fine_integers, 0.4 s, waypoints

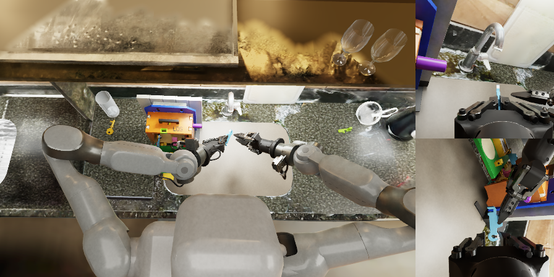R 431 -131 156, 43 71 -56, 42 39 82, 27. L 434 -90 156, 60 -53 -60, -22 -83 52, 6. Camera 50 -5 1217, 33 -1 -94, 1 -100 1
43075,-13139,15627,9026,24653,13619,2723,43446,-9022,15597,23809,-249,9030,570

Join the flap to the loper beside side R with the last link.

42685,-14452,16989,8990,24521,13668,2768,43443,-9031,15602,23794,-248,9040,0
